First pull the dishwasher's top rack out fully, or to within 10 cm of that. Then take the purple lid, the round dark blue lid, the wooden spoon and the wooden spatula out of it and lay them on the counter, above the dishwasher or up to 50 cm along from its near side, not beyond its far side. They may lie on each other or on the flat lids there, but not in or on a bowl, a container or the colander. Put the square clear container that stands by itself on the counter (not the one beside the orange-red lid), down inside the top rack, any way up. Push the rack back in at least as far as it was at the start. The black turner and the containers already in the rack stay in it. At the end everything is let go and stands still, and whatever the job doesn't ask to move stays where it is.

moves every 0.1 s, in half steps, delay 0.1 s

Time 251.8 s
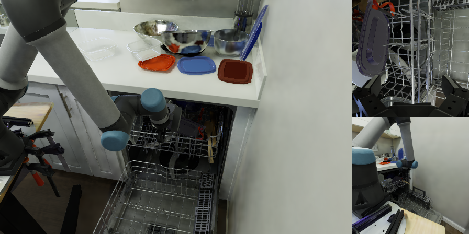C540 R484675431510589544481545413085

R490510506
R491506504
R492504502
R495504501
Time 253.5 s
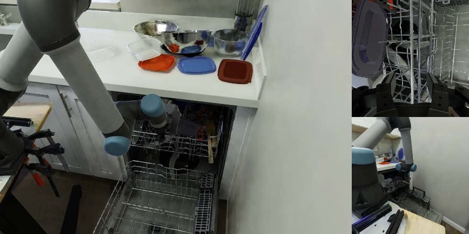C540 R483684435509589545481545413031

R507542520
R507542520
R507544520
R506540517
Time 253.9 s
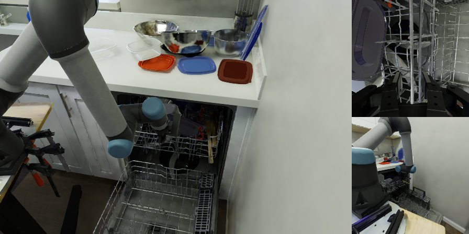C540 R483688437509589545481546413030

R505530507
R502518497
R501510487
R500504479
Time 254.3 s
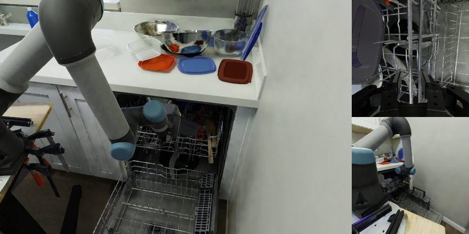C540 R483691438509589545481546413030

R500502477
R499502474
R496500468
R494500462
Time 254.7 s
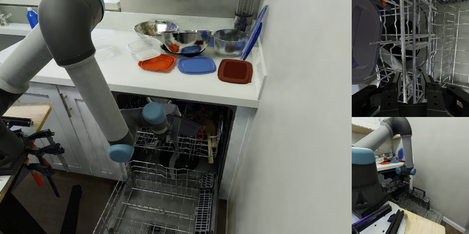C540 R483692435509589545481545413030

R493498457
R493496452
R492496449
R492496449
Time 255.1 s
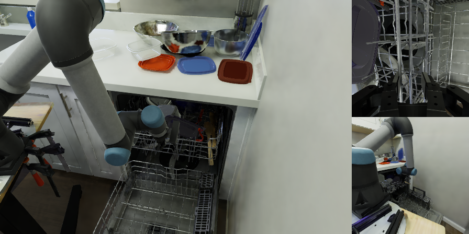C540 R482692431509589545481546413030

R492496449
R492496449
R492496449
R492496449
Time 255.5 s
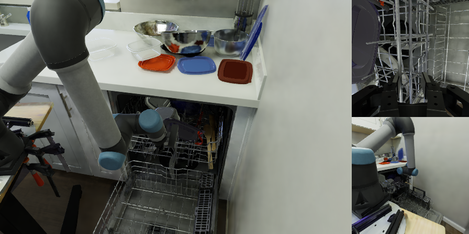C540 R481692425509589545481546413030

R493496448
R493496448
R493496448
R493496448
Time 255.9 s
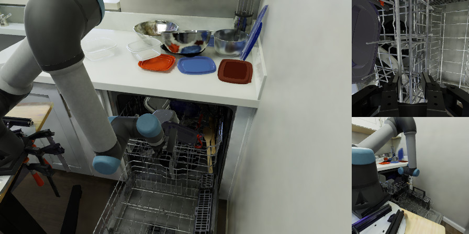C540 R479692419509589545481546413030

R493496448
R493496448
R493496448
R493496448
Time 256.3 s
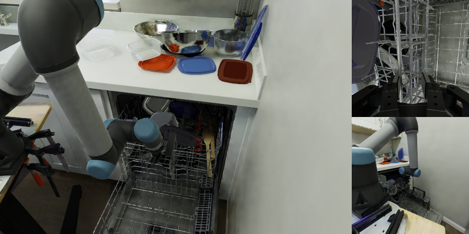C540 R478692413509589545481546413030

R493496448
R493496448
R493496448
R493496448
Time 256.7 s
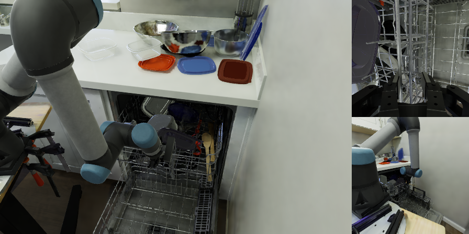C540 R477692408509589545481546413030

R493496448
R493496448
R493496448
R491496447
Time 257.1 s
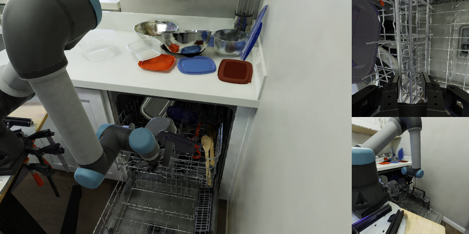C540 R476692402509589545481546413030

R491496447
R492496445
R492496445
R492498445
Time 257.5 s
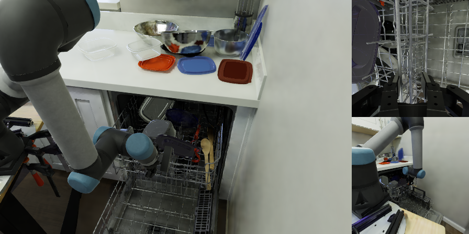C540 R474692395509589545481546413030

R492498445
R493498448
R493496448
R491496447
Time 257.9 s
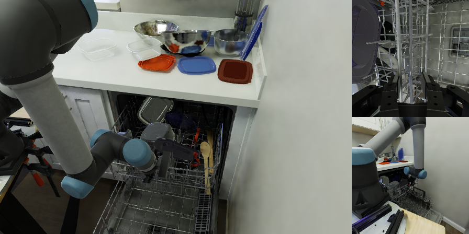C540 R473692390509589545481546413030

R492496445
R492496445
R492496445
R492498445
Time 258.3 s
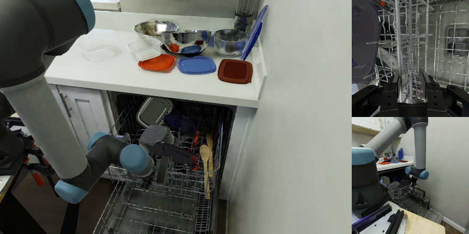C540 R472692384509589545481546413030

R492496445
R491496447
R491496447
R491496447
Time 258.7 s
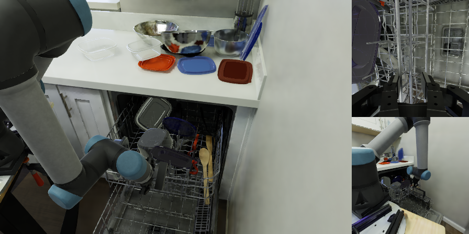C540 R471692378509589545481546413030

R491498447
R492498445
R492498445
R492498445
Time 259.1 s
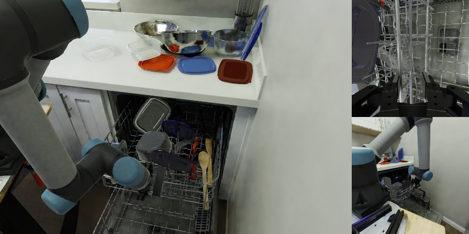C540 R470692373509589545481546413030

R492498445
R492498445
R492498445
R492498445
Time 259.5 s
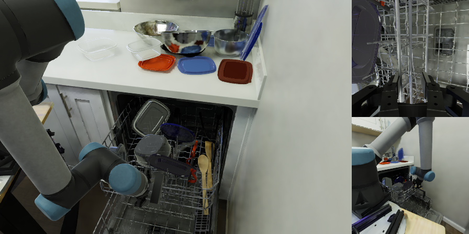C540 R469692367509589545481546413030

R491498444
R491498444
R491496444
R491496444
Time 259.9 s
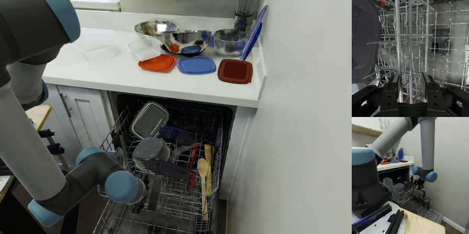C540 R467692361509589545481546413030

R491496444
R492498445
R493498443
R493498443
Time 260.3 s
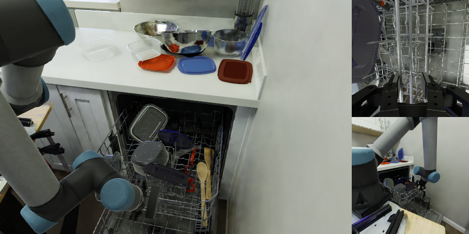C540 R466692356509589545481546413030

R493498443
R493496443
R493496443
R493496443
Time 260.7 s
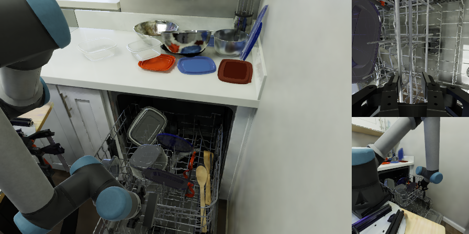C540 R465692349509589545481546413030

R492496442
R493496443
R493496448
R494496450
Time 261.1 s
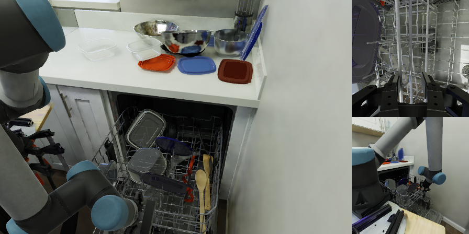C540 R463692344509589545481546413030

R495496453
R495496456
R500486472
R502476488
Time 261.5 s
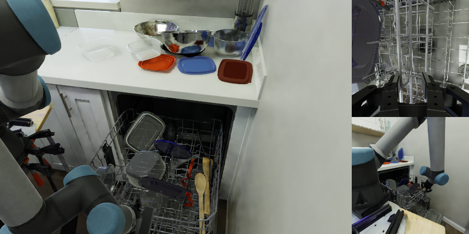C540 R463692340509589545481546413030

R504474498
R504464500
R503460499
R501454498
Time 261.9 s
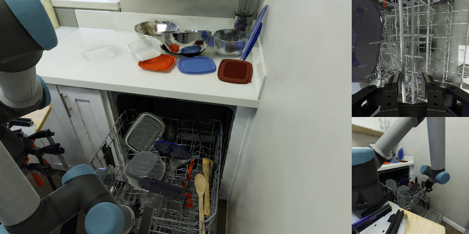C540 R463689340509589545481546413030

R502450497
R500448496
R500448496
R500448496
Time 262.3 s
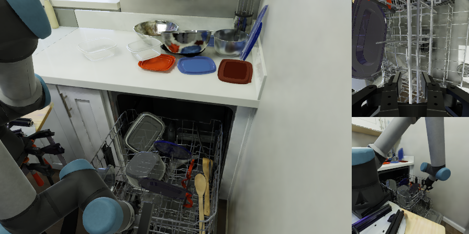C540 R463683339509589545481546413030

R500448496
R500458496
R500470496
R499482497
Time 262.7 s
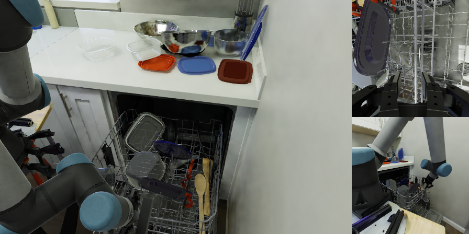C540 R463678339509589545481546413030

R499490497
R499494497
R499496497
hold
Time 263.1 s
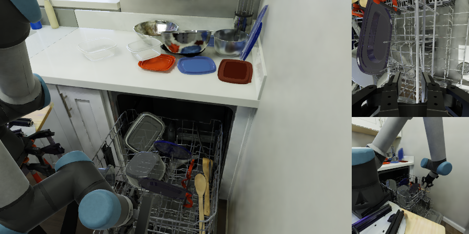C540 R463677339509589545481546413030

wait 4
R509502512496500502500
R530502545490498506500
R558500591478498510500
R585496638468498512500
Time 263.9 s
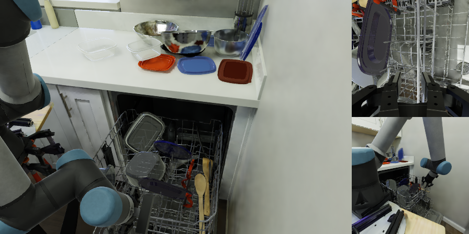C540 R465677342508590542481543412030

R600492675460500509500
R599486686459502504500
R582486662465504501500
R556488615476504498500
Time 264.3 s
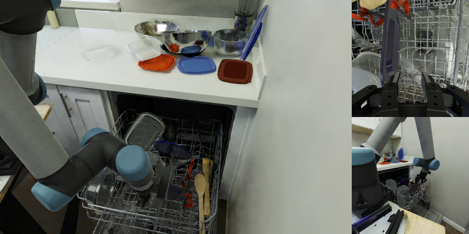C540 R476676362503596527480528406030

R535490571485502498500
R519494539492502498500
R512496519
R508496509
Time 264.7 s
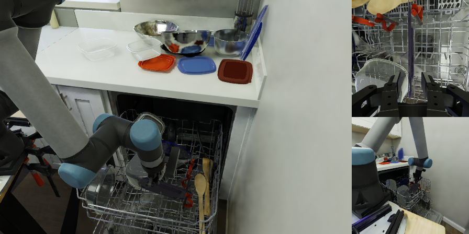C540 R479675370504598521479522405030

R507496504
R506498501
R504498500
hold
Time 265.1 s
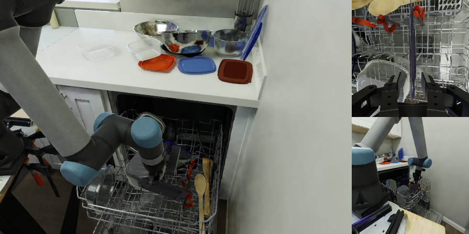C540 R480675371505598521479522405030

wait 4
R502530504
R507586511504498500500
R507616516
R505604515
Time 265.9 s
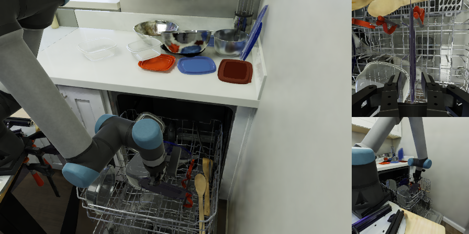C540 R481682371505597522479522405030

R502576513
R499546509
R499524506
R498512503
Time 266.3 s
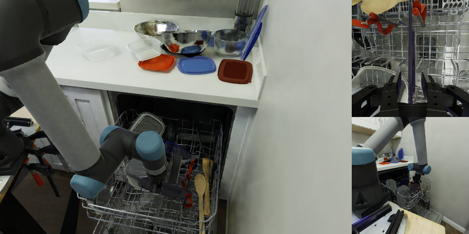C540 R482690373505597523479523405030

hold
R500496500
R500492500
R501492498
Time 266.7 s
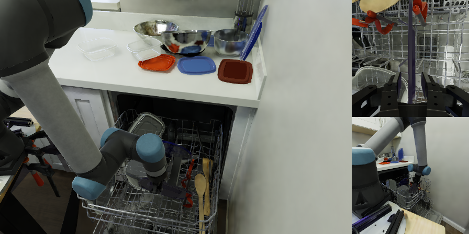C540 R481690373505597523479523405030

R501492498
R501494498
R501496498
hold
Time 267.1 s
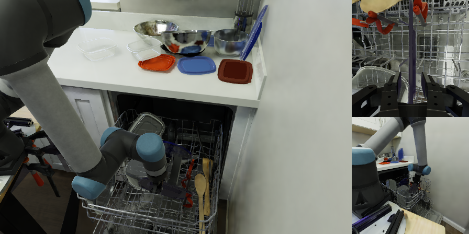C540 R482690373505597523480523405030

hold
R498500499500500500470
R498502499500500500470
R498502499500500500470
